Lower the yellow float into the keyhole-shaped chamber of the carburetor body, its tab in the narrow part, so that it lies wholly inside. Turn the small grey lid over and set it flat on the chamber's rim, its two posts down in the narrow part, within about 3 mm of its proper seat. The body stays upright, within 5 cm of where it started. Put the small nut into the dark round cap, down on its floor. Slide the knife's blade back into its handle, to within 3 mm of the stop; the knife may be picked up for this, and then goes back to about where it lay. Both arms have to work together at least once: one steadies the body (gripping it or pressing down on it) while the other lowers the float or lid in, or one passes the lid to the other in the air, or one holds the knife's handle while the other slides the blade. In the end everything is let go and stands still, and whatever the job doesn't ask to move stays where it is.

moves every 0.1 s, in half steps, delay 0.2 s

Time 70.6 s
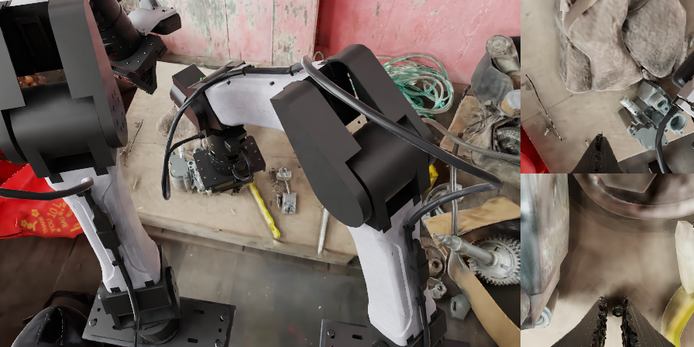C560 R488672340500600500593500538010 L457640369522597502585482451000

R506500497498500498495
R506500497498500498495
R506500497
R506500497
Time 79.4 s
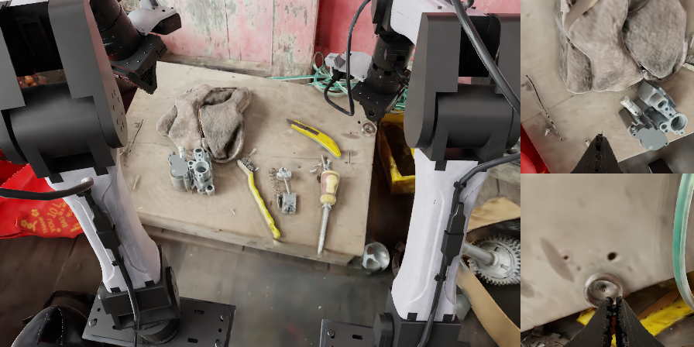C560 R552666375501600500561500579005 L457640369522597502585482451000

R494514487
R492514485
R492512485
R492510485
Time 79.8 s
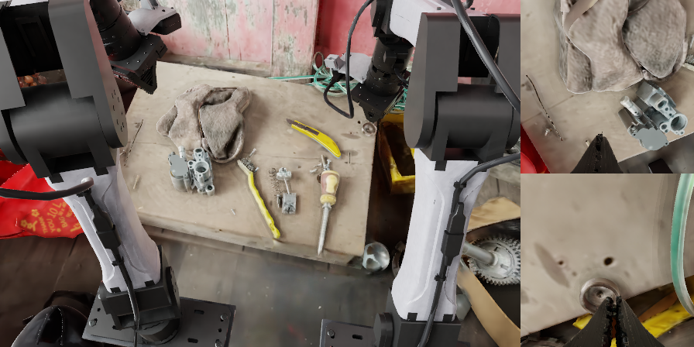C560 R552668375501600501561499579005 L457640369522597502585482451000

R492510483
R492510483496500501514
R492510483496500501509
R494506487498502502505
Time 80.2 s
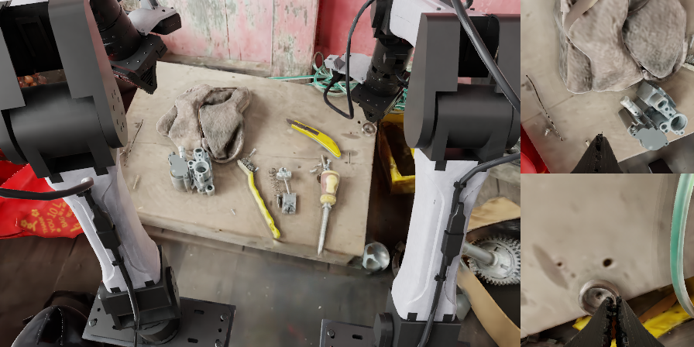C560 R552668375501600501561499579007 L457640369522597502585482451000

R497500494
R496496499
R496492501
R495492503
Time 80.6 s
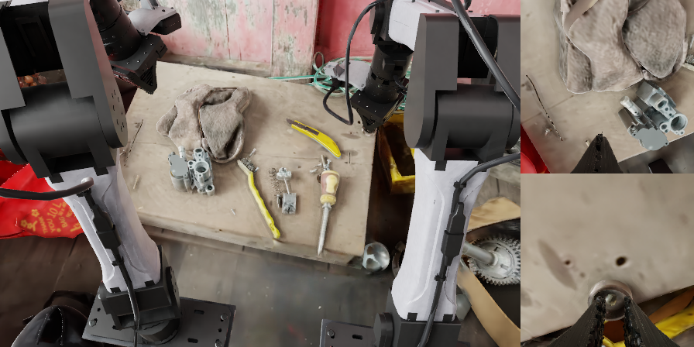C560 R552670373501600499561501579014 L457640369522597502585482451000

R498492502
R498492502
R498492502
R498492502
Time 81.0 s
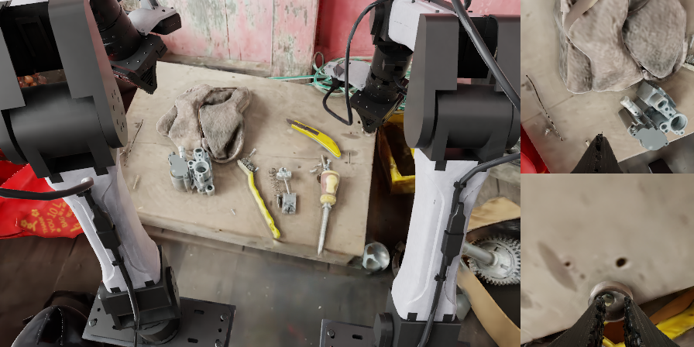C560 R552670373501600499562501578014 L457640369522597502585482451000

R498492502
R498492502
R500492502
R500492502
R500494500
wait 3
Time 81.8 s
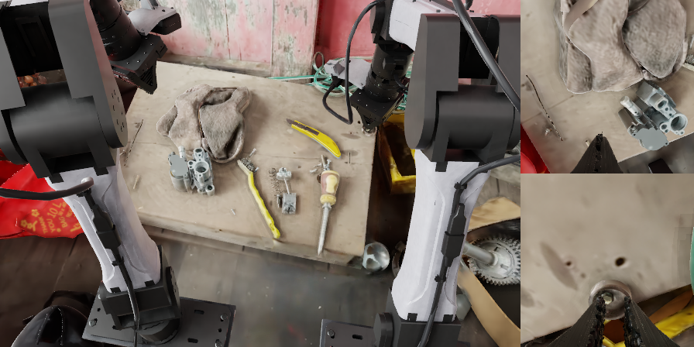C560 R552669373500600500562500578014 L457640369522597502585482451000

hold
hold
R500486498498498500522 L512502502
R500468500498498500522 L522506505
R500462500498498500511 L549516513
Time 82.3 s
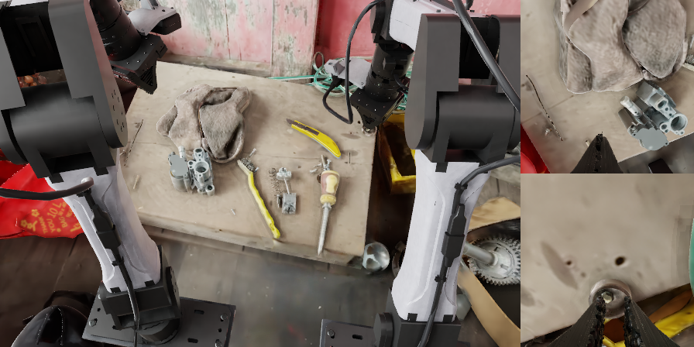C560 R552669373500600500562500578019 L457640369522597502585482451000

R500456500 L570524516
R498458498500498502500 L586532518
R497464494499500504500 L587540516496492499500
R497470494501500504500 L581544515494490499500
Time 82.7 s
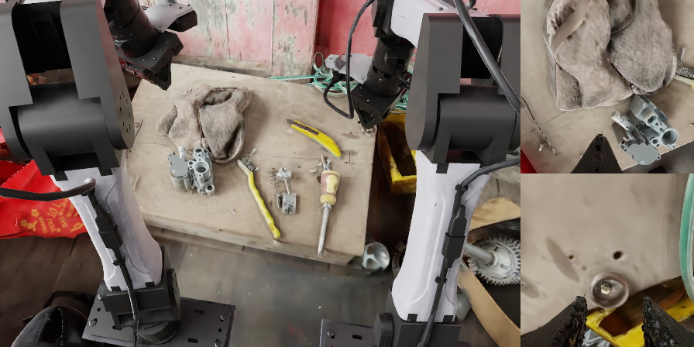C560 R552666374500600501562499578036 L464641371522598504583483447000

R493472491505500509500 L578548517494488501500
R489476488507502511500 L580548519494490501500
R490482484508502513500 L578548517494490501500
R488492488514504518500 L578546519494490501500
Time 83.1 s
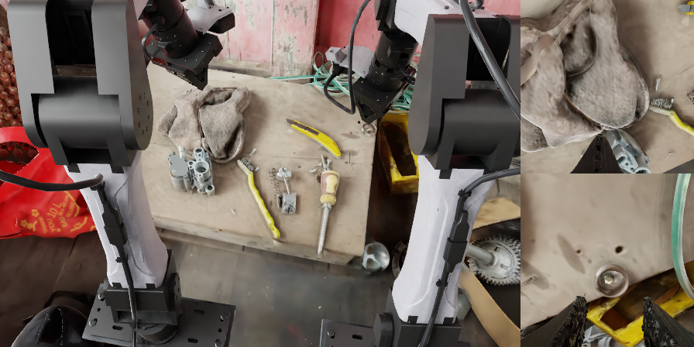C560 R550661373498600503562499578036 L478644374522597504583483447000

R485500494519504523500 L578542523496488501500
R482502500523504525500 L577538525500488502500
R485500506529506526500 L578536531502490502500
R484498512532508529500 L576538535504490503500
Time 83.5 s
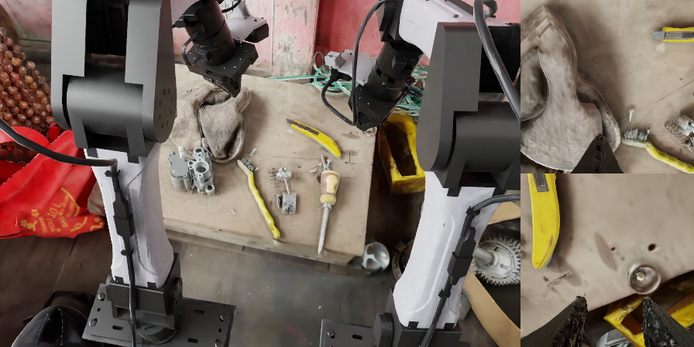C560 R547660367490599506562502578036 L491651376522597500583481447000

R484498514531508526500 L564538535504490503500
R481496518532508529500 L550544529503490505500
R481496520534508531500 L539544526503490505500
R483496518531508526500 L529538524503492505500
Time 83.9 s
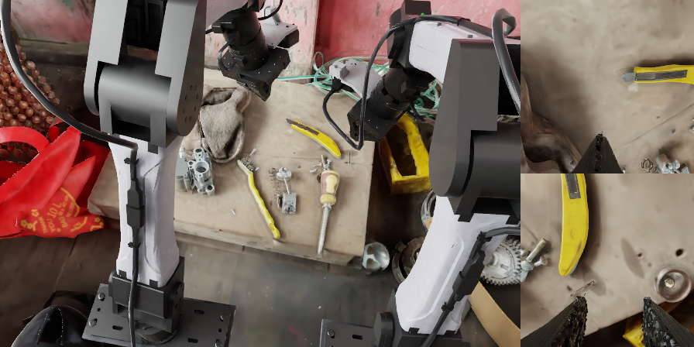C560 R544662363478596516564502577036 L503657378523597500583480448000

R483494520534508529500 L519534521505492505500
R481494522536508529500 L509530519505492505500
R483494520533508527500 L504526515505494505500
R487492524529506524500 L499526508503494506500
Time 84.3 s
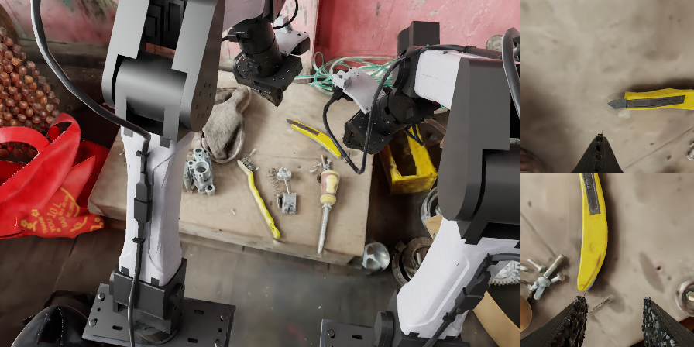C560 R541663361467590527567502575036 L508662380523597500584480449000

R490490531529506520500 L497526504501496506500
R492492525528506518500 L496526499499496508500
R493492523524504515500 L495526495497496508500
R495490523522504515500 L495526495497496508500
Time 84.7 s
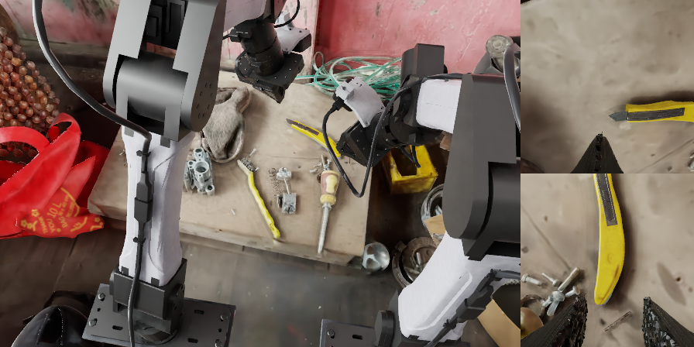C560 R538665359459584536569502573036 L509662382524597503584480449000

R496490526522504513500 L495524495497496508500
R501490524519504511500 L495522493497496508500
R503488525515504508500 L495516493497498506500
R504486527513502506500 L496508497
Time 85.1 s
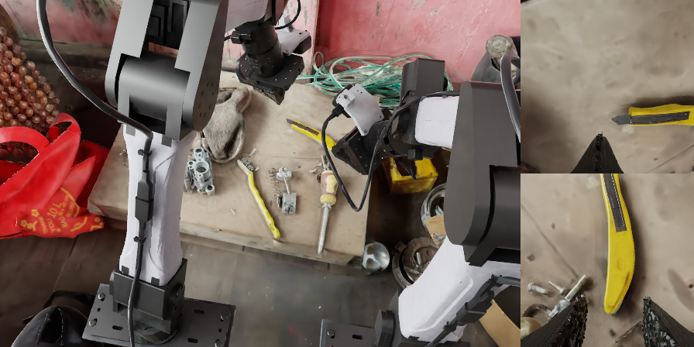C560 R536666358455579541569502572036 L509664382523597502585482450000

R507488523512502504500
R507490519510502503500
R508490517508502503500
R506492515508502503500
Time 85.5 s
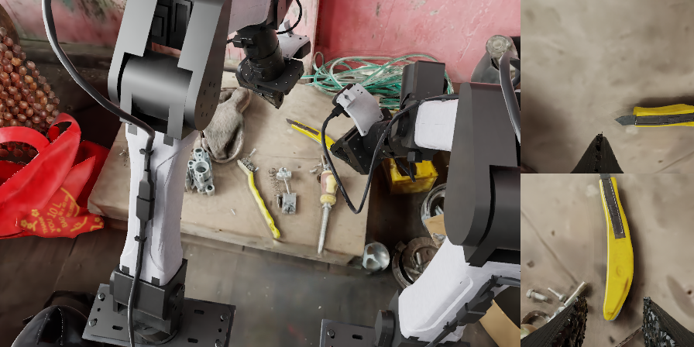C560 R535666359454577543570502572036 L508665381521598502585483451000

R503496510
R499498506
hold
R500504498
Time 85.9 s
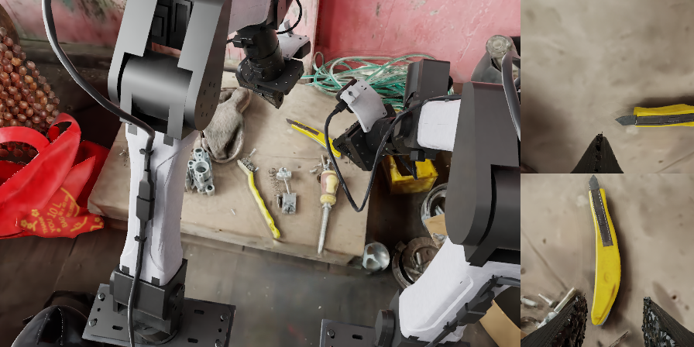C560 R536665361453575547570500571036 L508665381521598502585483451000

R500506498
R501506496
R500506498
R501506496
R500504498
R500504498
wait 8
R496508497 L498508498
R490514497 L499520494
R484522500498502500500 L499536492
R481528507 L497548492
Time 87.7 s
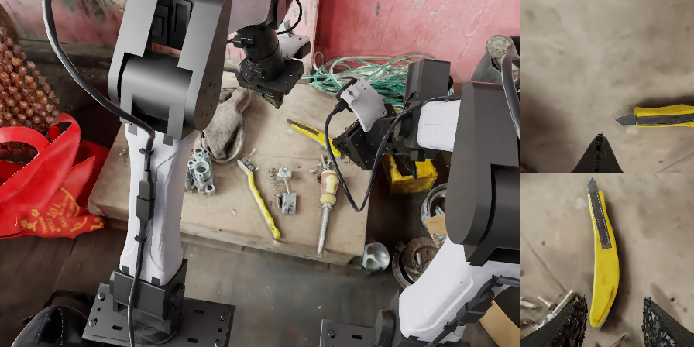C560 R536665361453574547570500571036 L508666381521598502585483451000

R480526515 L501544496
R479526521 L500538500
R483518520505500495500 L502522502
R487514520505502495500 L502510502
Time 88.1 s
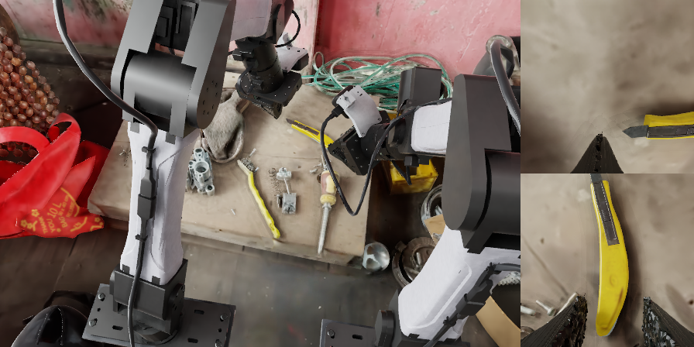C560 R534669361452575546571503570036 L508672380520598501585483451000

R494506517505502495500 L500504500
R496502514505502495500 L498504498
R499500510503500492500 L499504496
R499500510503500492500 L499504494
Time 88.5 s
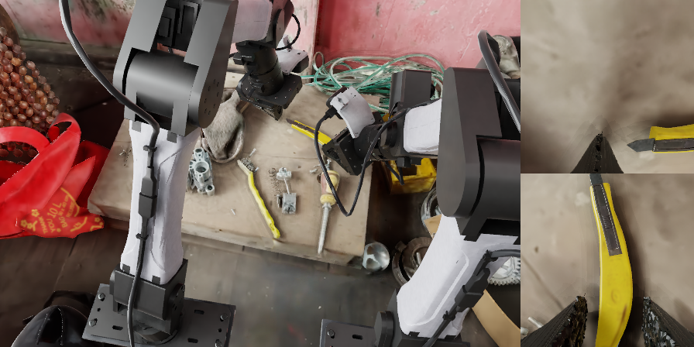C560 R533671363451574546571503570036 L508673381521598502585483451000

R497500508503500492495 L499504494
R497500508503500494495 L499502496
R497500508503500494490
R501498508503500496490
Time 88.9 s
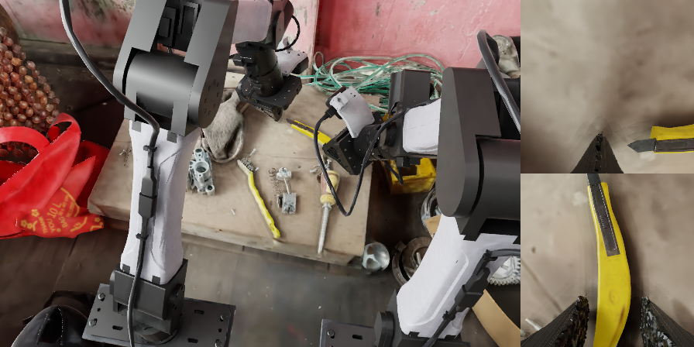C560 R532672363452575546571502570033 L508674380521598502585483451000

R501498506502500498490
R501498506502500500490
R499498506502500500490
R499496504502500500491
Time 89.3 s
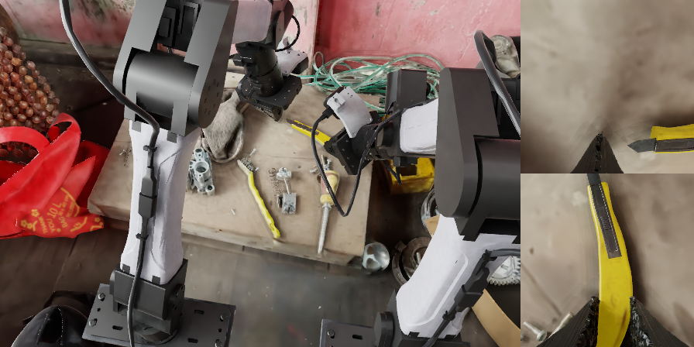C560 R532672363454576546571501570020 L508674380521598502585483451000

R499496504502500500495
R499498504502500500495
R499496504502500500495 L503500494
R500498502500500500505 L507500493498502498500
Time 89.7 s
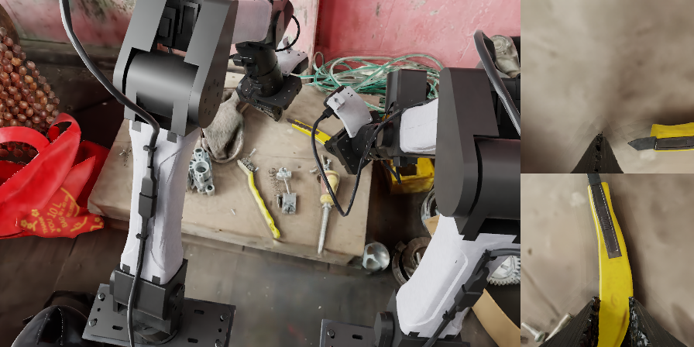C560 R532672364454575547571500570019 L508674380521598502585483451000

L516500488
L525500483497500495500
L531500478497500495500
L540498473495502493500
L547498468495502491500
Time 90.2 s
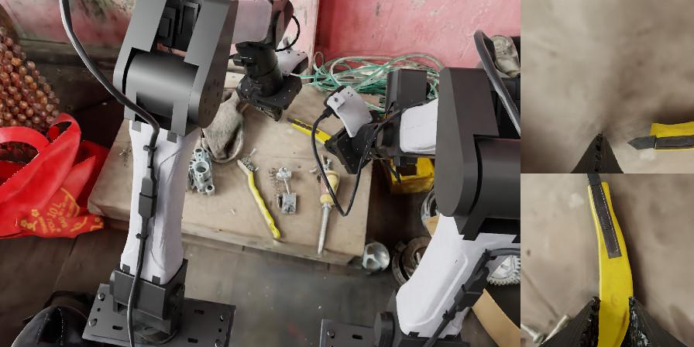C560 R532672364454575547571500570019 L508674380521598502586483451000

R500500500 L500500500500500500500
L500500500
hold
hold
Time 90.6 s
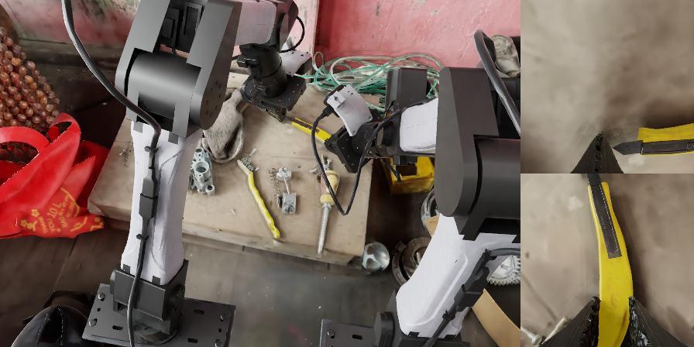C560 R532671364454575548571499570019 L510674380521598503586482451000

R501502496
R501502496
R501502496 L499498504
R501502496 L501498506
R501502496 L505496505
R500502498 L510496503498500500500
L514496500
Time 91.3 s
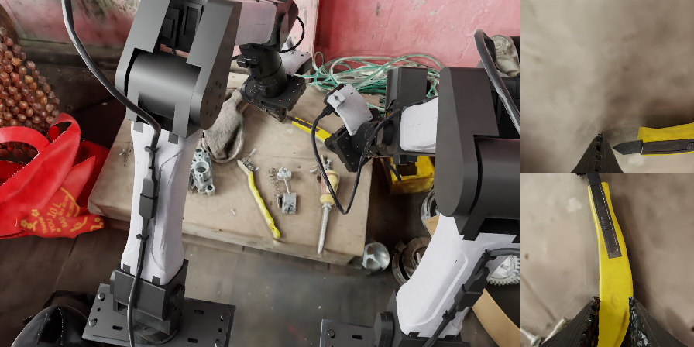C560 R532671364454575547571500570019 L510674380521598503586482451000

L519494497498500498500
L523494491497500495500
L528494490
L530494486497500495500
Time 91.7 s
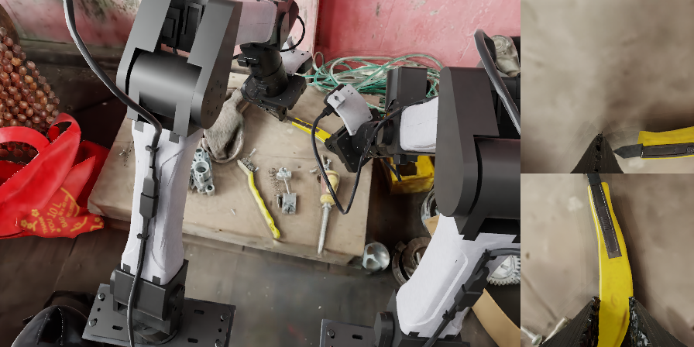C560 R532671364454575547571500570019 L511674380522598503586482452000

L534494485495500493500
L539492481495500491500
L543492478493502489500
L543492480493502489500
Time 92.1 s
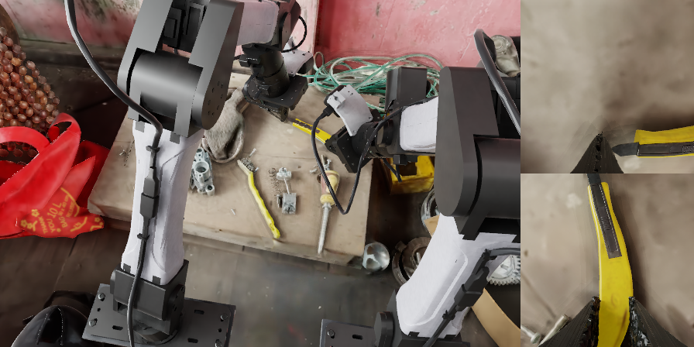C560 R533672364455576547572500570019 L511674380521598502586482453000

L543490478494504487500
L545490478492504485500
L548488476490504483500
L550488475491504481500
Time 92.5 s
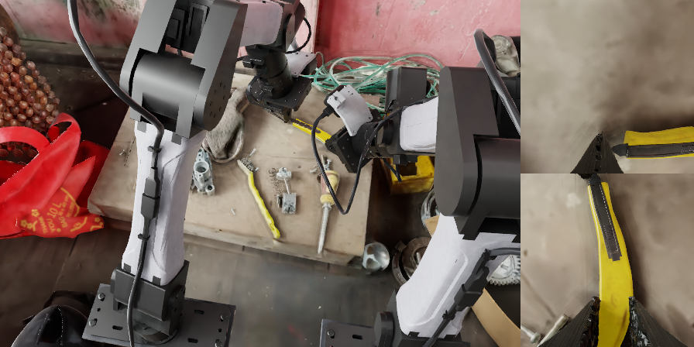C560 R533672364455576547572500570019 L513674379522598502586482453000

L550486475491504481500
L546486476490504483500
L543488478492504485500
L539488479492504485500
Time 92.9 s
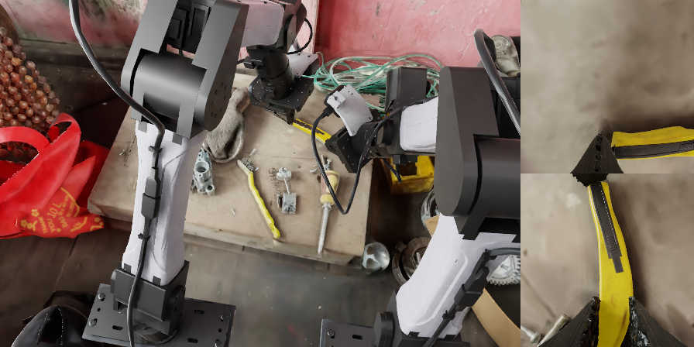C560 R533672364455576547572500570019 L514674379524597500586479454000

L539488481494504487500
L539488481494504487500
L537488481494504487500
L537488481494504487500
L535488481494504487500
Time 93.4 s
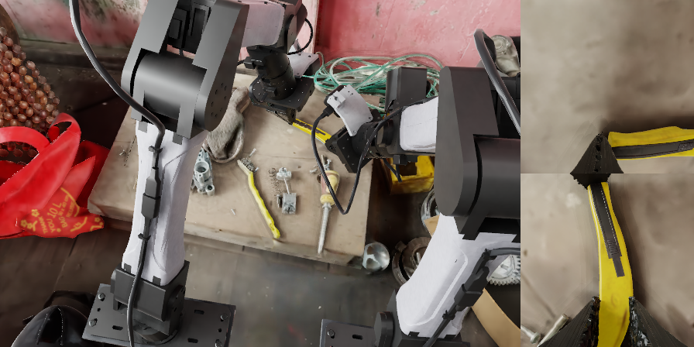C560 R533672364455576547572500570019 L515674378525597500586478454000

L535488481494504487500
L535488481494506487500
L535488481494506487500
L526490485495506489500
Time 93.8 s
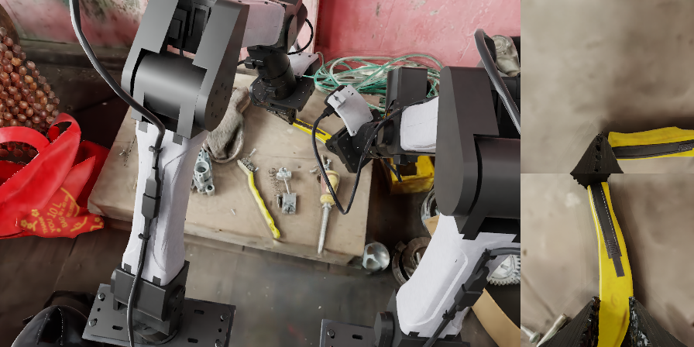C560 R533672364455576547572500570019 L515674378525597500586478455000

L517490490497506494500
R496498499 L498490502502506500500
R496498499 L480488511505506507500
R496498501502498500514 L468466516505506509500
R496498499502498500511 L457444520507504511500
R500492498502500500506 L447420515507504509500
R508488497 L436406507507502509500
R510488497 L439412506509500509500
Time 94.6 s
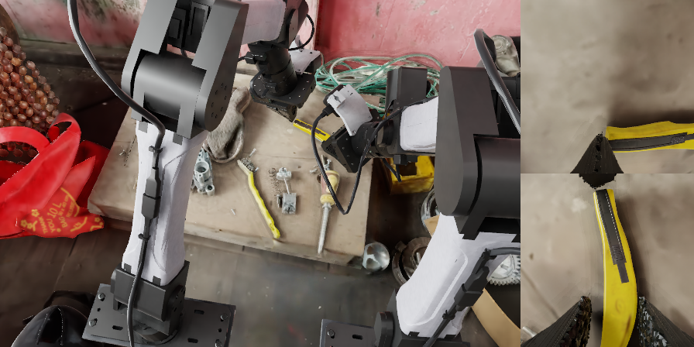C560 R532671364453575546571501571030 L515671379525597499585478453000

R515468492501504496520 L442410510511498508500
R522448487501504494520 L446418509511498508500
R527432483501504494511 L450436509511500508500
R525430483 L454450512511498508500
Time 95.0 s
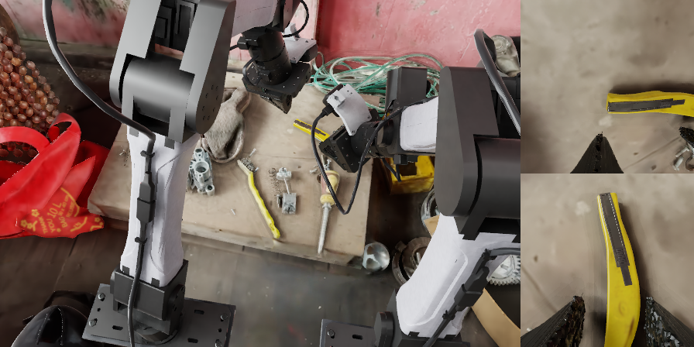C560 R531669364452574546570502571049 L512662377524597498585478452000

R527444482497504495500 L459458517511498508500
R526462475493504495500 L461460517511498508500
R522472473493504495500 L463460519511498506500
R519476476495504495500 L463462521513498506500
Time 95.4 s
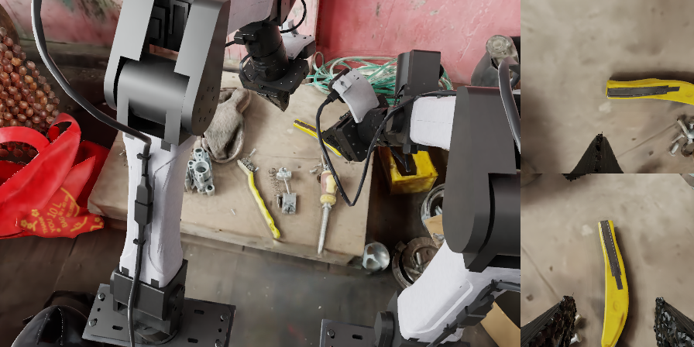C560 R532660364452573549570499571049 L511661376523597497585478452000

R521474481497504495500 L467464520513498506500
R520474485497504495500 L476476515509500507500
R522470487497504495500 L487490506505500507500
R522468487499504494500 L494504501
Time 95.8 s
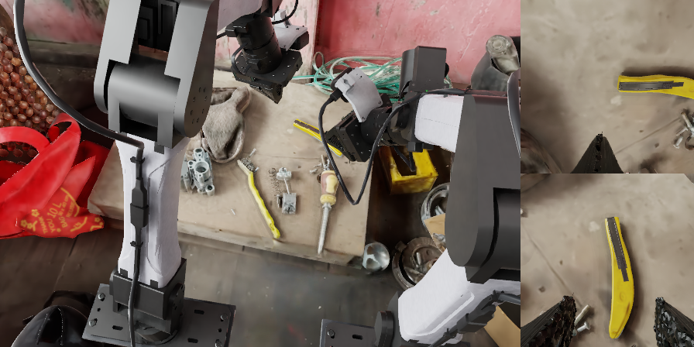C560 R533658362451574547570501571049 L507656378523597501586480452000

R520470487499504494500 L497510495
R518478484499504494500 L499508496
R518484486499504496500 L501508496
R518486488499504496500 L501508496
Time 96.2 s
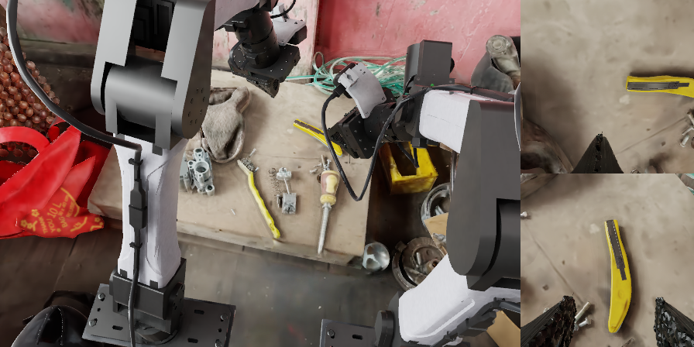C560 R534656362451574547570501572049 L506655379521598503586483451000

R518486488499504496500 L501508496
R518486488499504494500 L501508496
R515488492499504494500 L501508496
R513494496499504496500 L501506496
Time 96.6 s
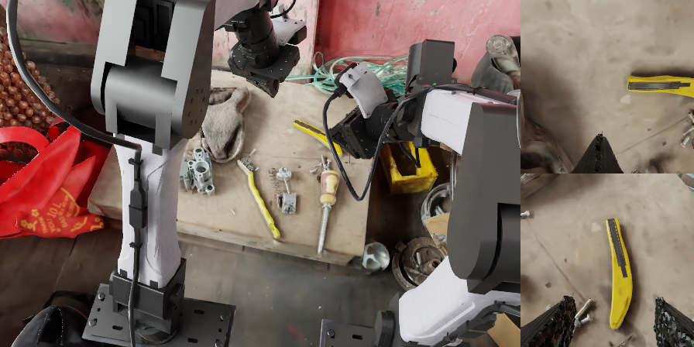C560 R534655361451574547570501571049 L506655380521598503586484451000

R510502497 L501506496
R508506499 L500504498
R506504501
R504502503
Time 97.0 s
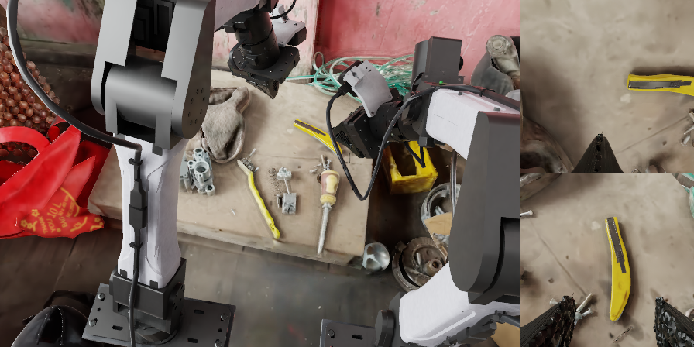C560 R535653360452574547571501571049 L506656379520598503586483452000

hold
hold
hold
hold
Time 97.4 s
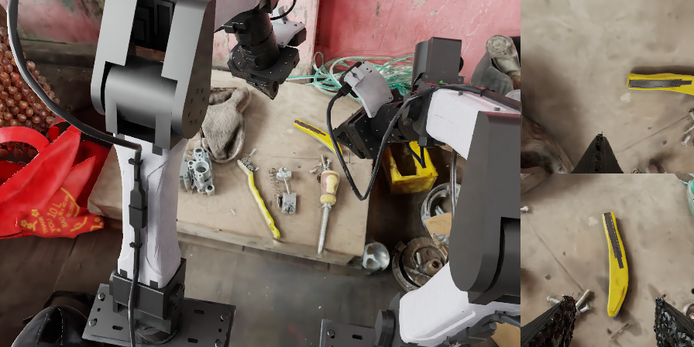C560 R536654360454575547571500570049 L506656379520598502586483452000

hold
hold
hold
hold
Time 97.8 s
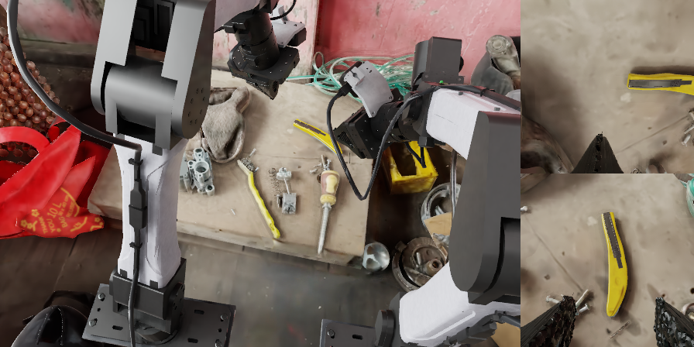C560 R536654360454575547571500570049 L506656379520598502586483452000

hold
hold
hold
hold
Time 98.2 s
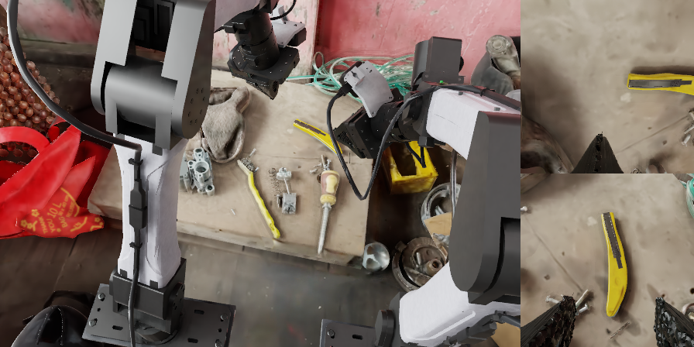C560 R536654360454575547571500570049 L506656379520598502586483452000

hold
hold
hold
hold
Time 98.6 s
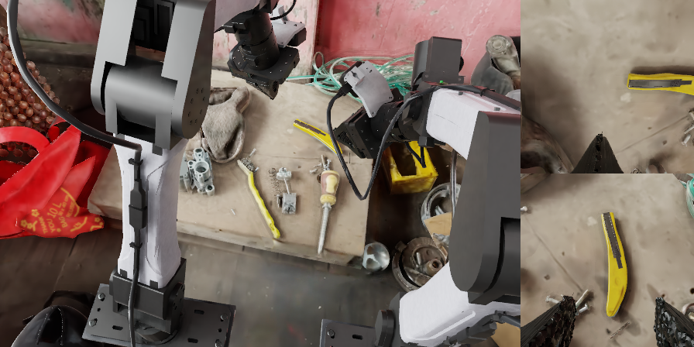C560 R536654360454575547571500570049 L506656379520598502586483452000

done
